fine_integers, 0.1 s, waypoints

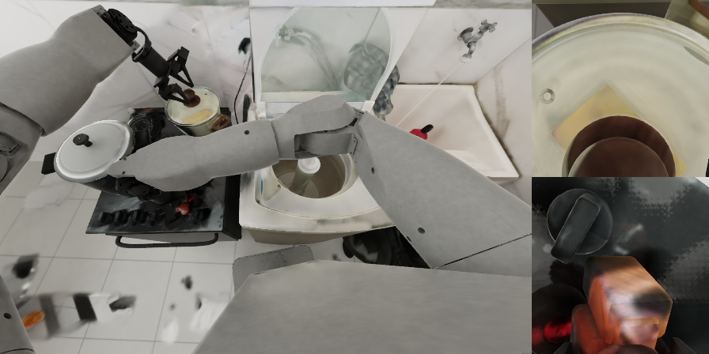R 379 298 5, 0 -1 -100, -38 93 -1, 45. L 732 215 133, -9 -49 -87, -98 18 0, 84. Base. Head -12 66. Camera 173 45 555, 41 -8 -91, -18 -98 1
37916,29785,518,6059,-30805,179,4505,73203,21460,13333,17286,-20735,4608,8382,0,0,0,-2047,11576

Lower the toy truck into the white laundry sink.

37293,29462,8961,6014,-30847,121,3540,73763,24092,17826,17327,-20861,4676,8458,-6,-17,-2,-2053,11580
